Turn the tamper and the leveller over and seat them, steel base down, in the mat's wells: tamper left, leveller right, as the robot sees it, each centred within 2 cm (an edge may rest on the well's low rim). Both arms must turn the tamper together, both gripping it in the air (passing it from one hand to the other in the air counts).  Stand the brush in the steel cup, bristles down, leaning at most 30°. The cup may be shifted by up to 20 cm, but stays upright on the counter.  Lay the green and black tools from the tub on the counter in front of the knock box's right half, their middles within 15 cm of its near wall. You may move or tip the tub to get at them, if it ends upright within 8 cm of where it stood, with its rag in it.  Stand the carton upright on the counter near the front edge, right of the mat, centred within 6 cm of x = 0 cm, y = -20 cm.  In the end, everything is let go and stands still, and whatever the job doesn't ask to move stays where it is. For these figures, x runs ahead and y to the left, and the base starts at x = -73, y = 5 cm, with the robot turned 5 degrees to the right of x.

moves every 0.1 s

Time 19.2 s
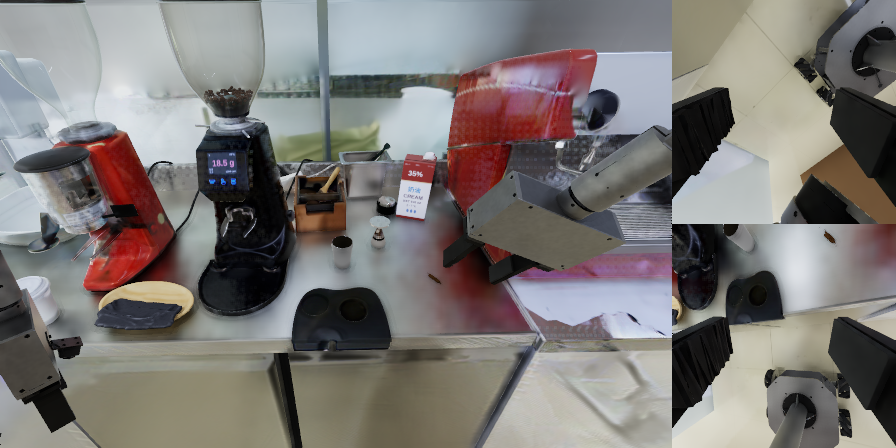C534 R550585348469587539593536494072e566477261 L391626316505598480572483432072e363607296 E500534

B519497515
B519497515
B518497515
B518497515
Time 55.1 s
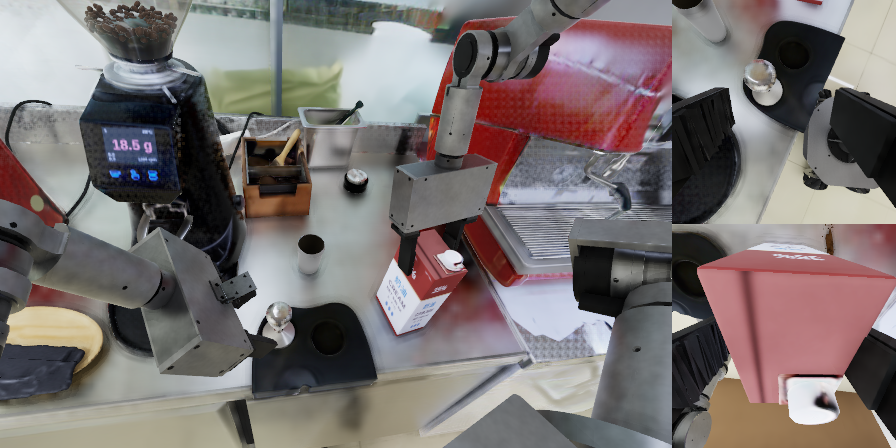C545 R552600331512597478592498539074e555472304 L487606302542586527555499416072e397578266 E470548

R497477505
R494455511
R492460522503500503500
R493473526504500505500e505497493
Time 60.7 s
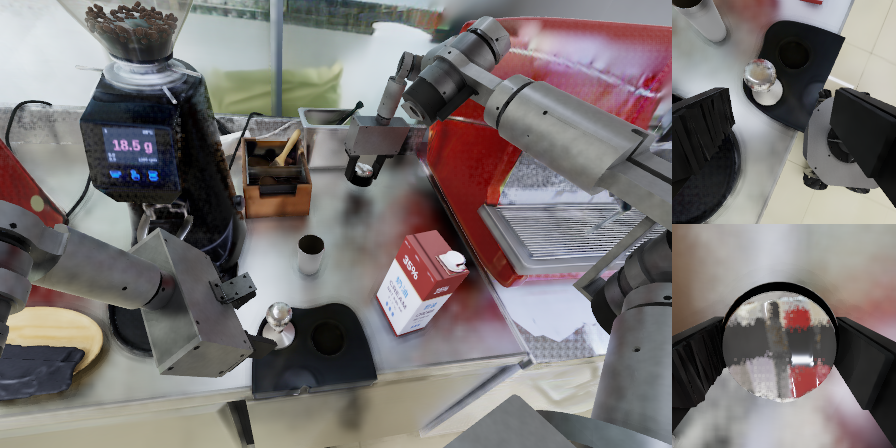C545 R536632429489599503593509537069e551527362 L487606302542586527555499416072e397578266 E470548

hold
R498501494498500501490e500500500
R494503476492502503490e502499500
R488505454483505506490e505498501
R481502434476506508490e508498502
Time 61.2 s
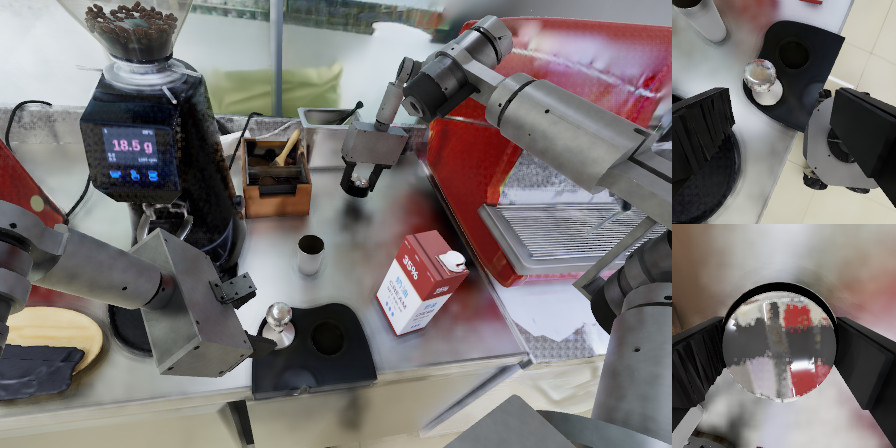C545 R531633414483597485593521530069e552527363 L487606302542586527555499416072e397578266 E470548

R475494418470506509490e509495502
R468480405465505511490e510495502
R467465402463503511490e511495501
R469449403461500511490e511495501
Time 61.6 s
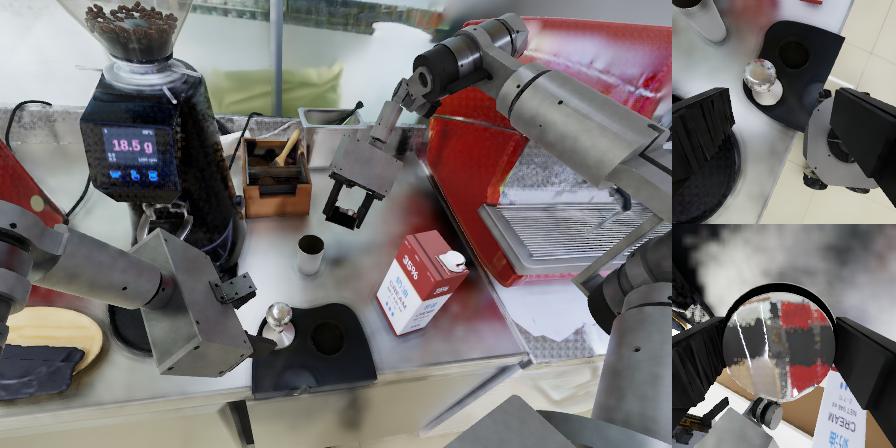C545 R519622372467572439589545505069e556525363 L487606302542586527555499416072e397578266 E470548

R475434409461496511490e510497501
R482426420463493510490e509497501
R491422433466490509490e508498501
R500429449471489508490e507498500
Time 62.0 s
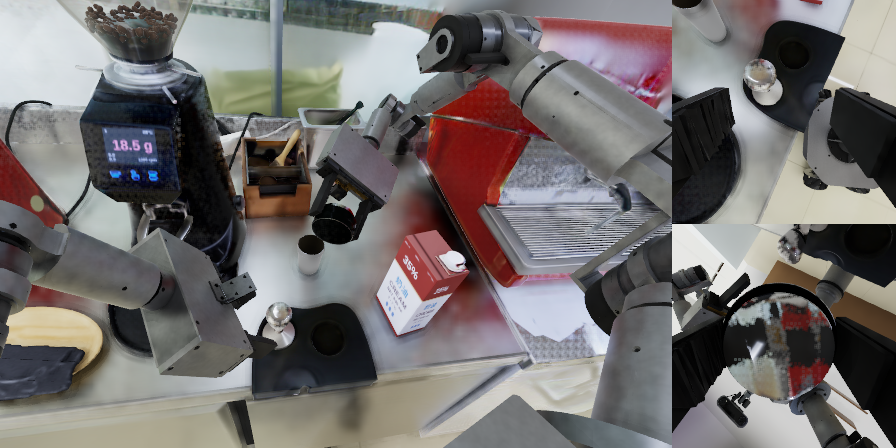C545 R512590339470524408583554487069e560524364 L487606302542586527555499416072e397578266 E470548

R506436462476489507490e505498500
R508454477484491505490e504498500
R505474488491495503490e503499500
R502490496497498501490e501500500
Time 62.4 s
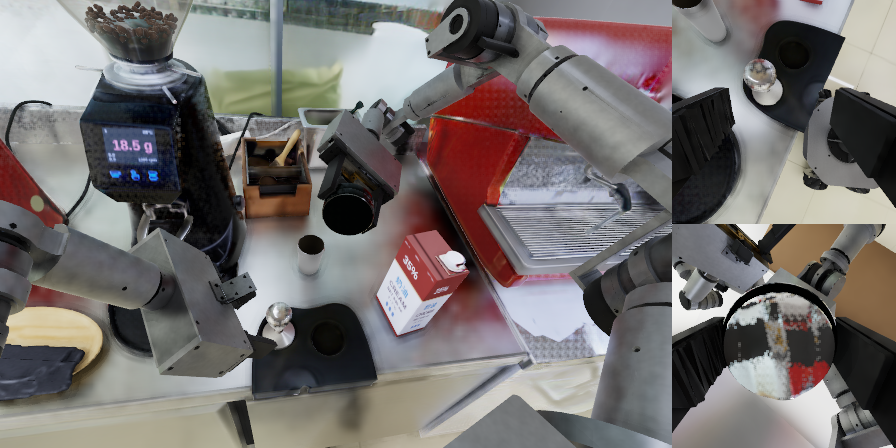C545 R515573329479502402581556484069e562524364 L487606302542586527555499416072e397578266 E470548

hold
hold
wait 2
L502496503504502501500e501495502
L508486512513509505500e502481508
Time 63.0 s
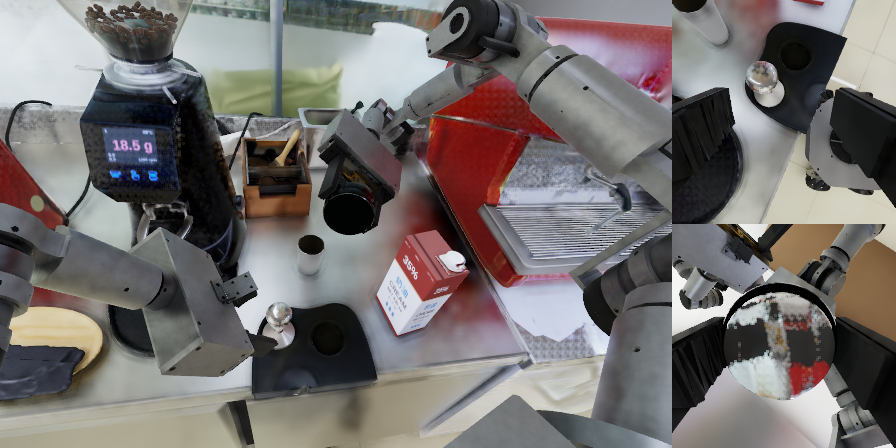C545 R515573329480502402581556484069e562523364 L487605304542586530552505415072e397575267 E470548

L515473520525518511500e506463513
L521461526534524516500e508448515
L526452527541529521500e510435514
L526448526545532526500e512428509
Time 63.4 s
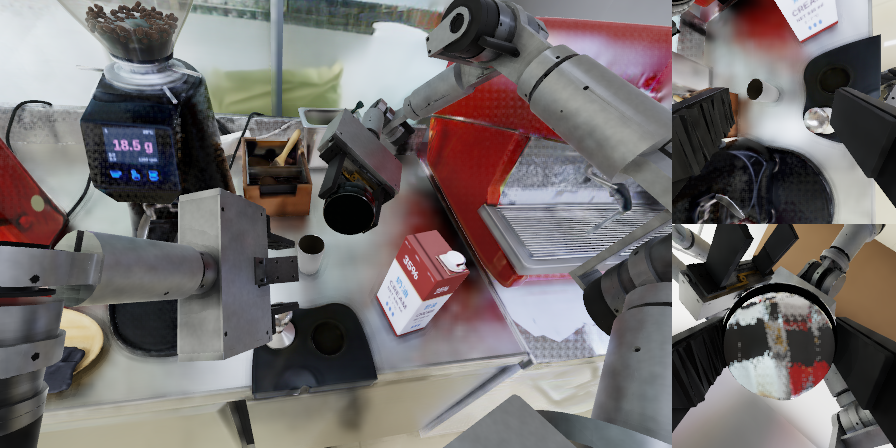C545 R515573329480502402581556484069e562523364 L497587314538572558509560420072e401553272 E470548

L524449522545532531500e513426502
L522453517542530533500e514427495
L516459513538526532500e512435489
L511466510532521529500e511445486
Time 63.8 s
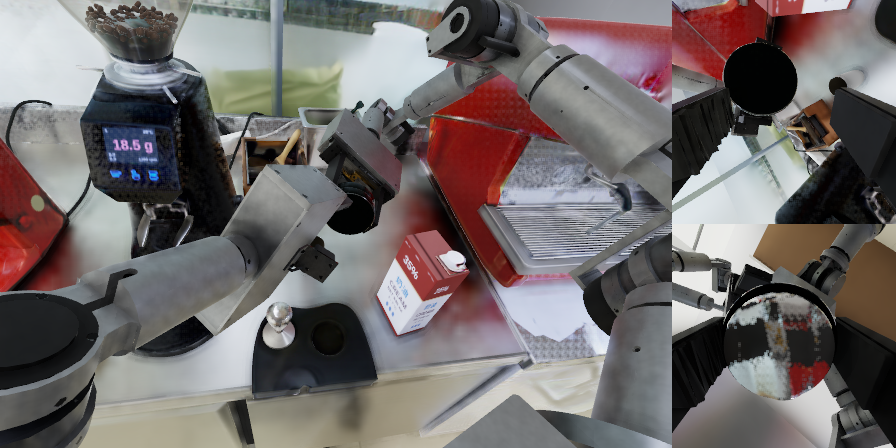C545 R515573329480502402581556484069e562523364 L506569321540548578448582476072e406526270 E470548

L506476507523515523500e509459487
L502485505514508514500e505475491
L500494502505502505500e503491497
hold
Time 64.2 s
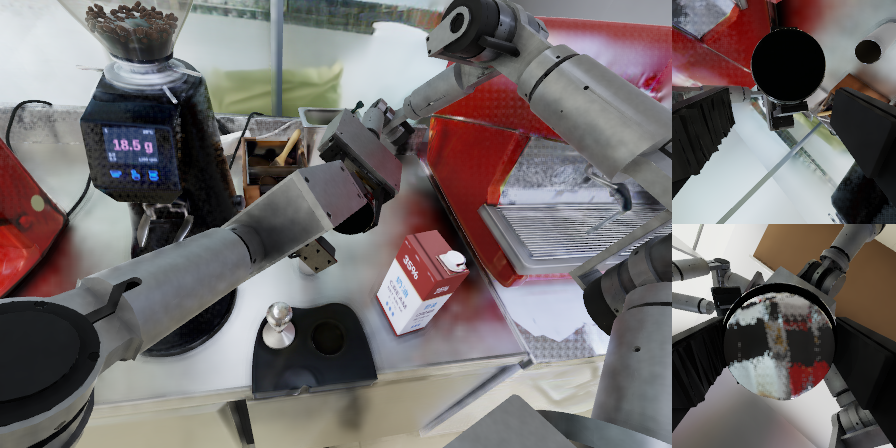C545 R515573329479502402581556484069e562523364 L507563322540541582432574496072e408516267 E470548

hold
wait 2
L502503505
L503506511
L502506512
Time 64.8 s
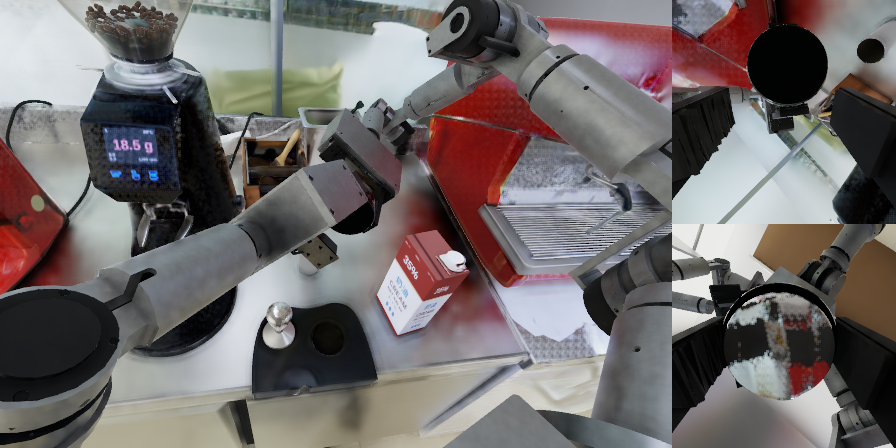C545 R515573329479502402581556484069e562523364 L508565325541541582432574496072e408517268 E470548

L502506511
L502505510
L502505509
L502505508e500510503
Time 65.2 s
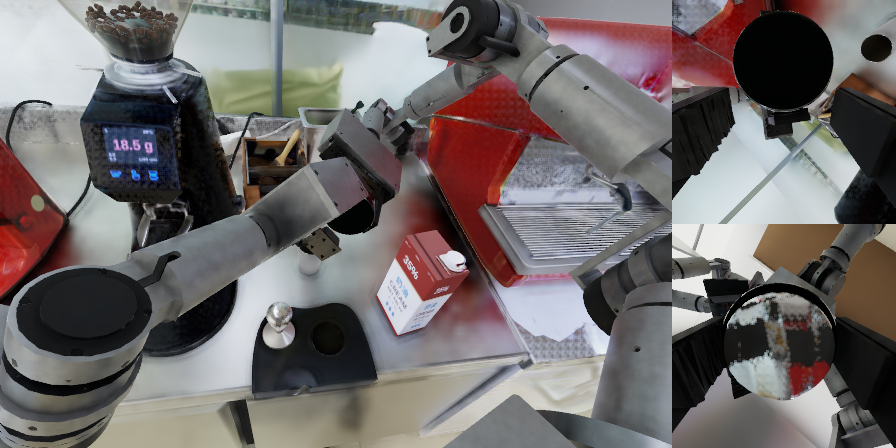C545 R515573329479502402581556484069e562523364 L509567329541541582432573497072e409519268 E470548

L504505504e502510503
L505505501
L505505501
L505505501
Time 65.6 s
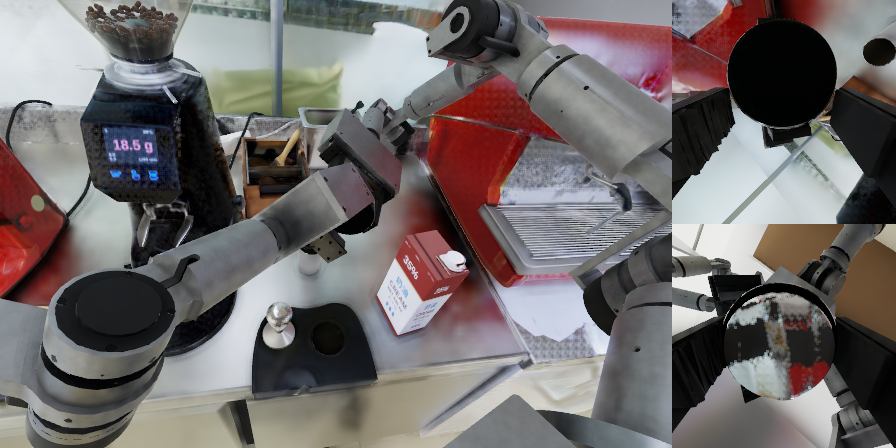C545 R515573329479502402581556484069e562523364 L511569330541541581432573497072e411522269 E470548

L505504500
L504503500
L503503500
L503503500
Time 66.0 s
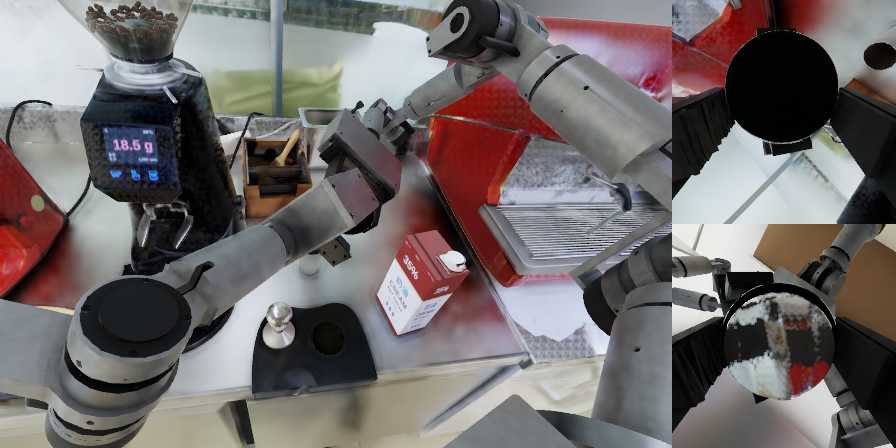C545 R515573329479502402581556484069e562523364 L513570330541541581432573497072e412523270 E470548

L503503500
L503502500
L503502500
L502502500
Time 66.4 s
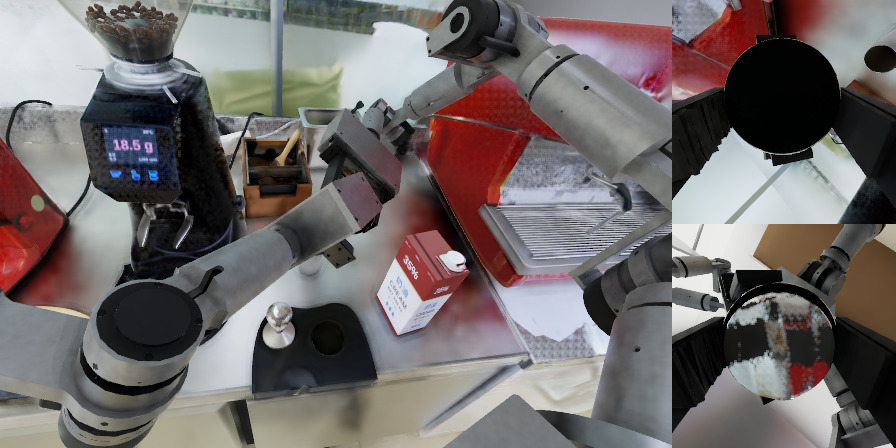C545 R515573329479502402581556484069e562523364 L514571330541541581432573497072e414524270 E470548

L502502500
L502501500
L502502500
L502502500
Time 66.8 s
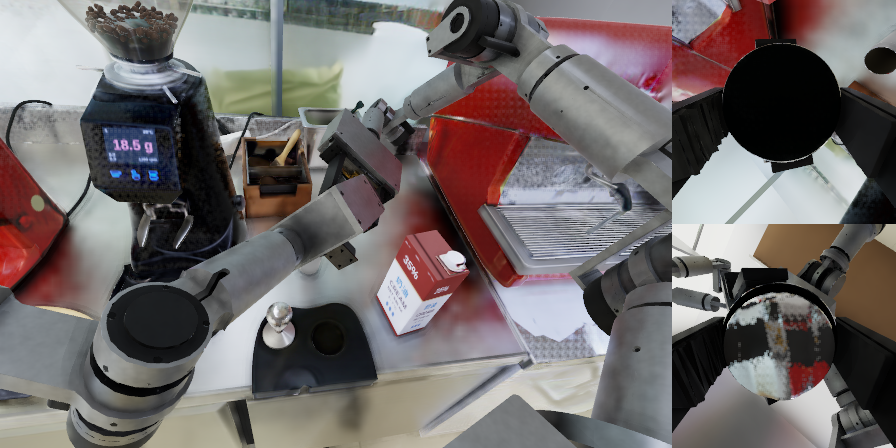C545 R515573329479502402581556484069e562523364 L515572330541541581432573497072e414524270 E470548

L502501500
L502501500
L501502500
L502502500
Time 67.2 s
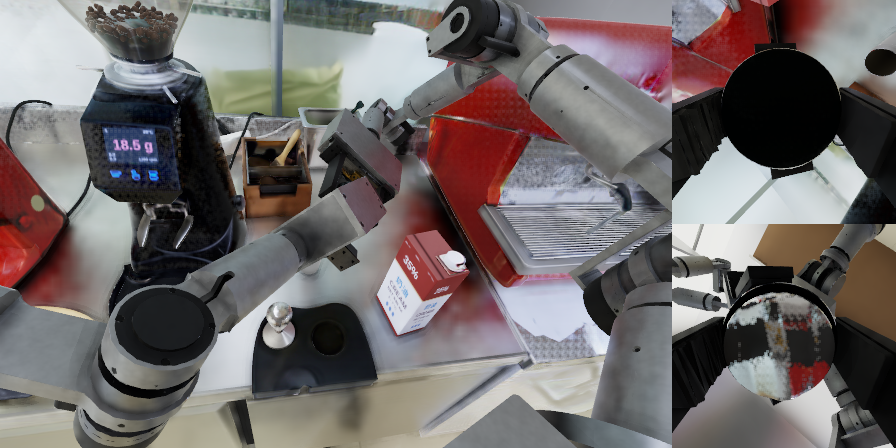C545 R515573329479502402581556484069e562523364 L515573330541541581432573497072e415525270 E470548

L502501501
L502501500
hold
hold
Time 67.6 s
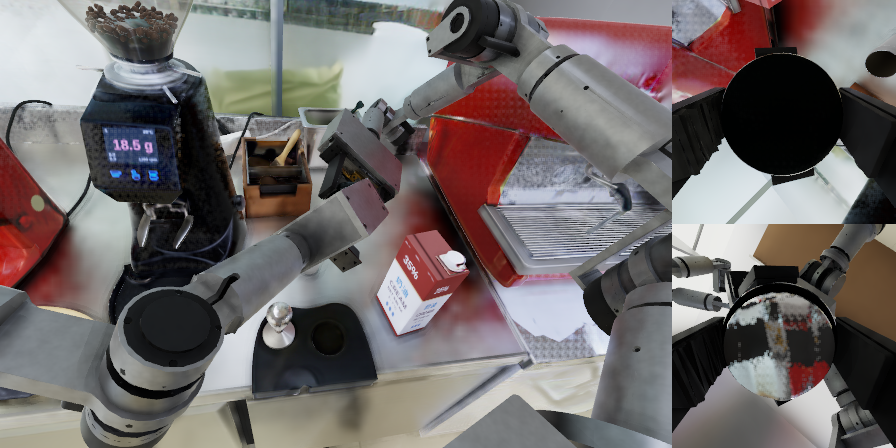C545 R515573329479502402581556484069e562523364 L516573330541541581432573497072e416525270 E470548

L500500500500500500460
L500500500500500500460
L500500500500500500460
L500500500500500500460
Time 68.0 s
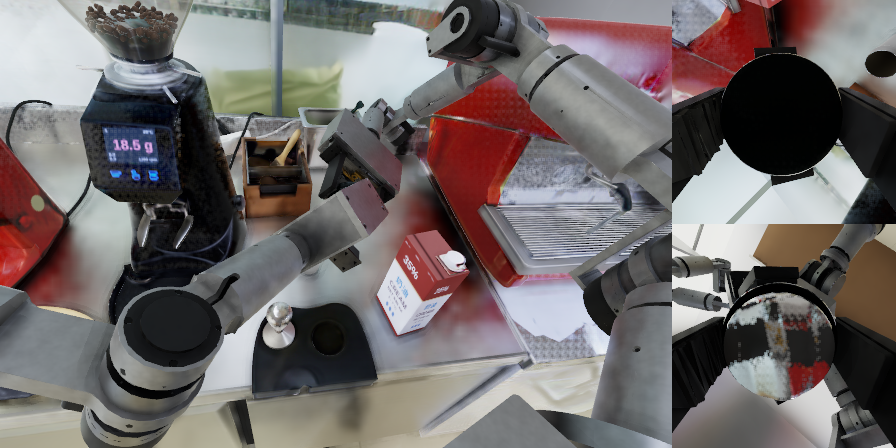C545 R515573329480502402581556484069e562523364 L516573330541541581432573497070e416525270 E470548

L500500500500500500460
hold
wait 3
R500500500500500500514
hold
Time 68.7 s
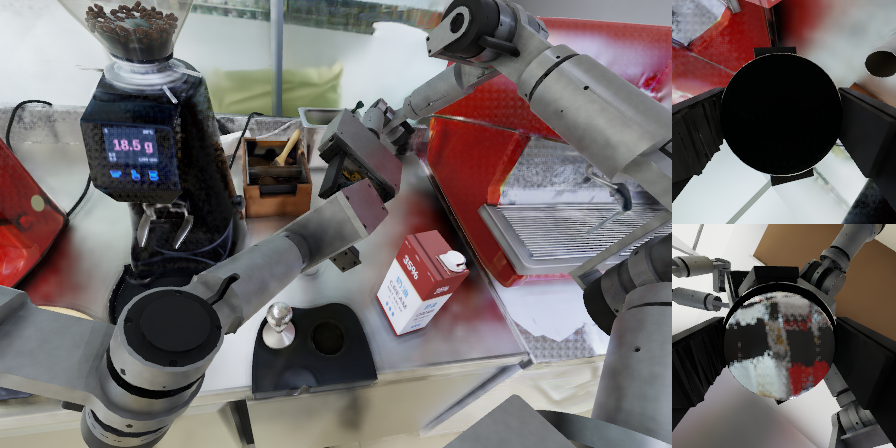C545 R515573329480502402581556484073e562523364 L516574330541542581432573496070e416525270 E470548

hold
hold
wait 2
R501500505
R502500511
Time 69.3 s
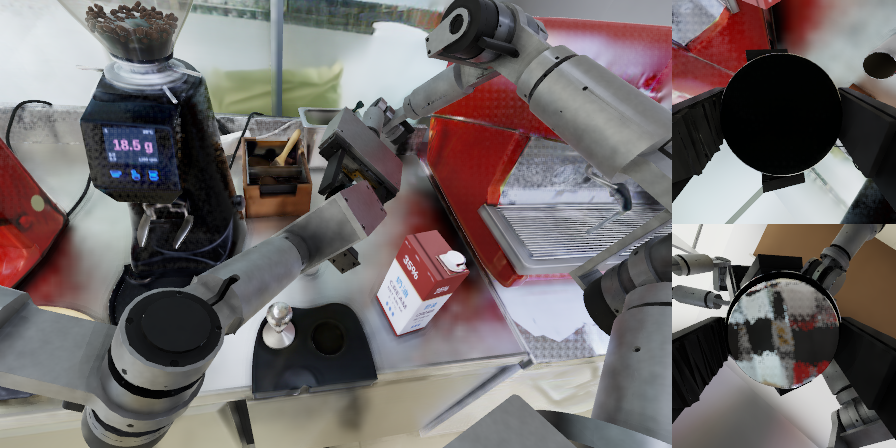C545 R515572331480501402581556484074e562524364 L516574331540542581432573496070e416525270 E470548

R503500513
R503500514
R502501514
R503501513
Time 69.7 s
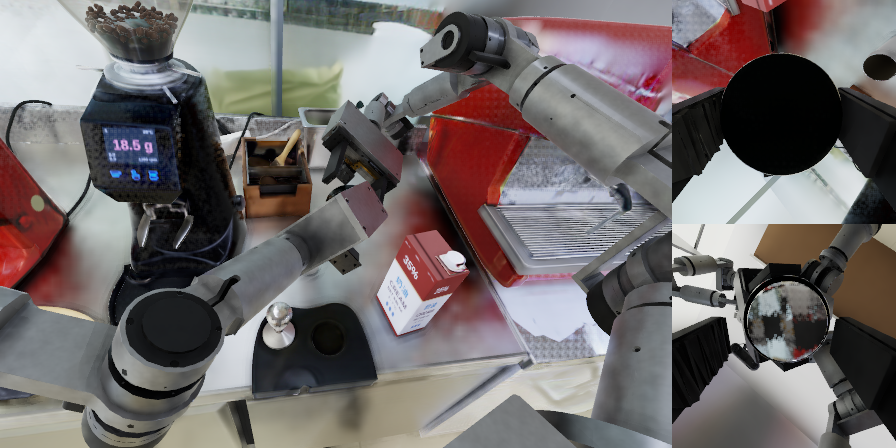C545 R516572337480501402581556484074e562528365 L516574330541542581432573496070e416525270 E470548

R503501513
R502501510
R501495506
R501488505
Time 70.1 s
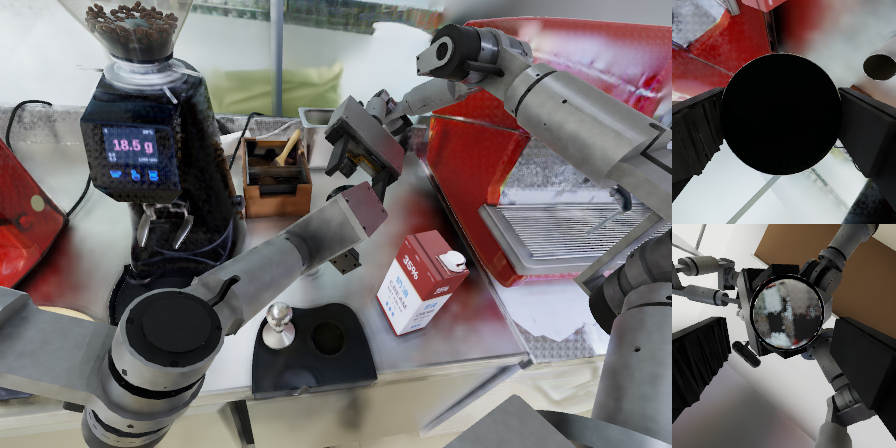C545 R517571340480501402581556484074e562529366 L516574330541542581432573496070e416525270 E470548

R498488506506502499467
R495492507512505497467
R494491508514506496489
R494491508514505496500
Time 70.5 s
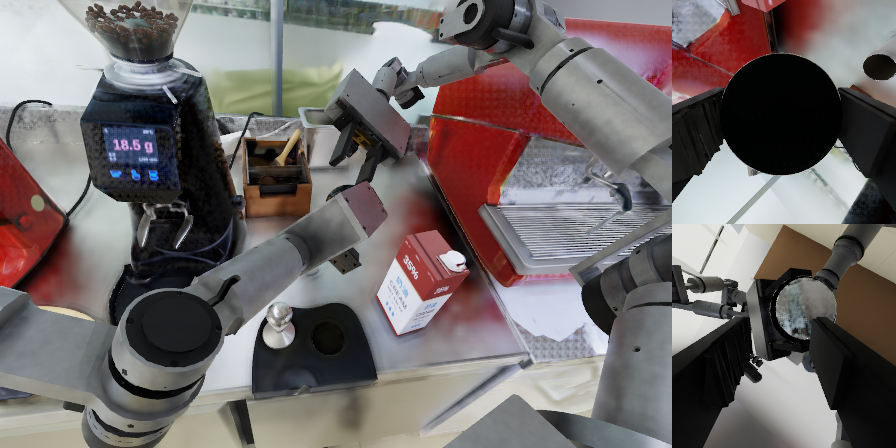C545 R515567344473519405583555488042e566519363 L516574330541542581432573496070e416525270 E470548

R494490508514505497500
R495490508514505497500
R495490508514505497500
R495491507513505496500
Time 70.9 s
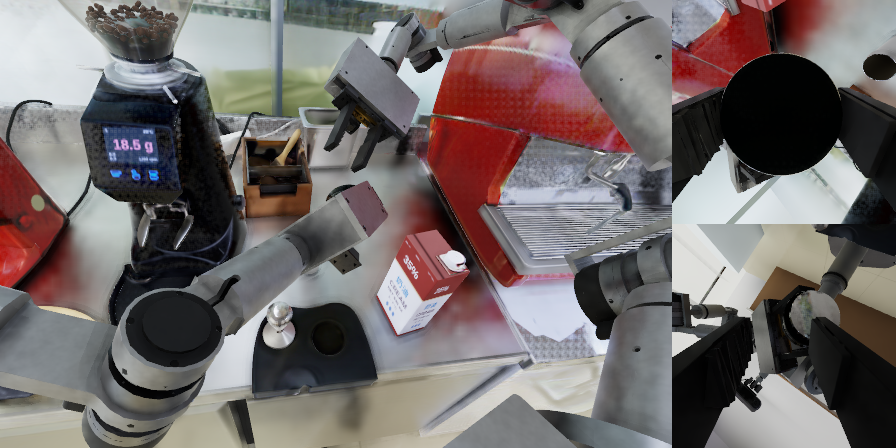C545 R512564348468539414585552492042e570507359 L516574330541542581432573496070e416525270 E470548

R497493504507503498500
R499497500
R500500500
hold
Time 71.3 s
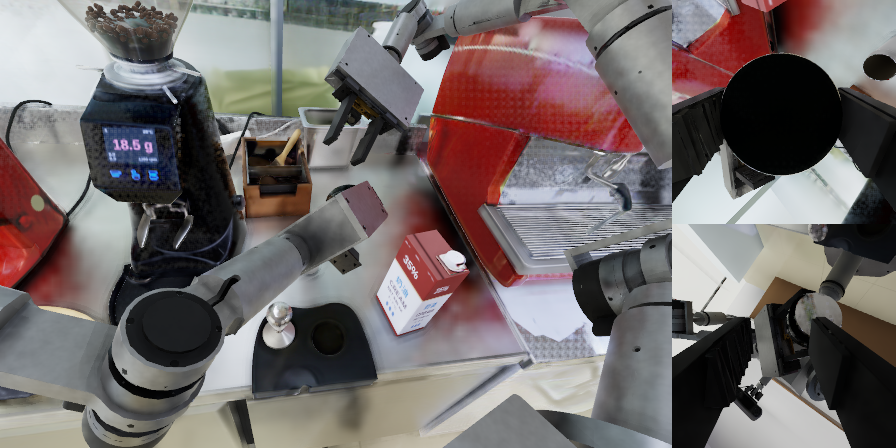C545 R512562348466543416585552492042e571503357 L516574330541542581432573496070e416526270 E470548

hold
L499504502498499498490e499503501
L497514506491494494490e501509502
L494528509482487489490e504518504
L493541508475482483490e505526505
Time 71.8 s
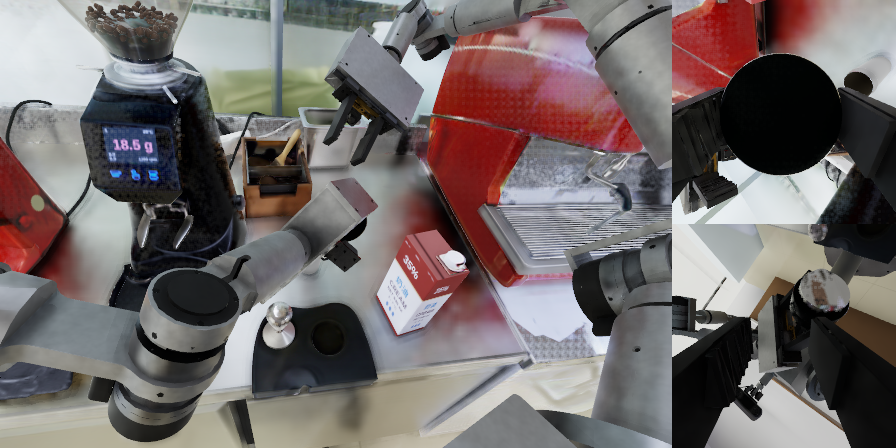C545 R512562348466543416585552492042e571503357 L514582333536552577444578473070e417531271 E470548

L493553503469477479490e506531505
L494561496464474479490e508535504
L499565486461472477490e508538502
L504565476460471477490e508539500
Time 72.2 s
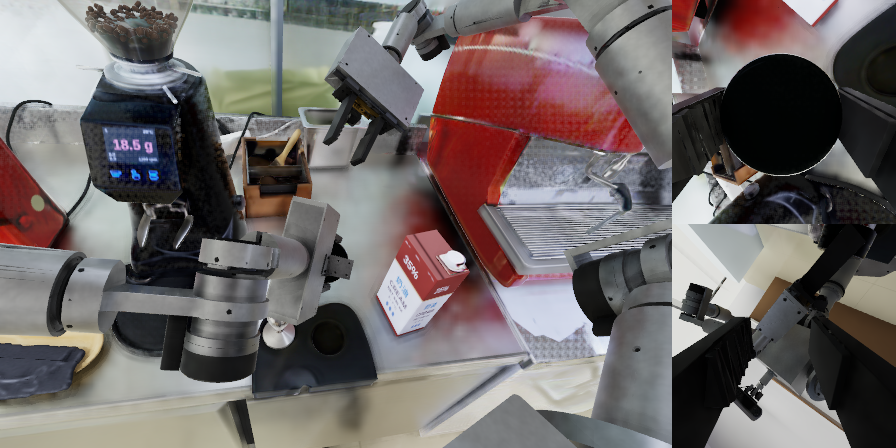C545 R512562348466543416585552492042e571503357 L512608330530579554492559419070e420545273 E470548

L507559470461473480490e508537498
L511550467463475482490e507533497
L512539467468479485490e506528496
L510526475476484489490e504521496
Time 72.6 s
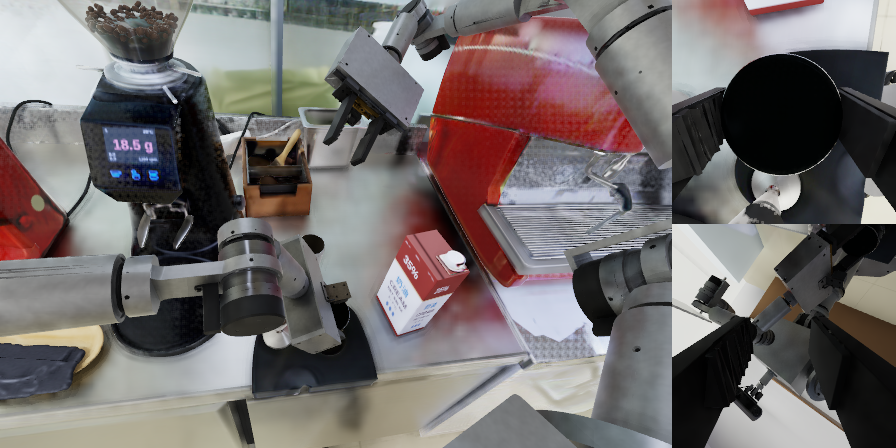C545 R512562348466543416585552492042e571503357 L516628317538590522533509406070e422558272 E470548

L507515484486490494490e504512497
L503505494495496498490e502504499
hold
hold
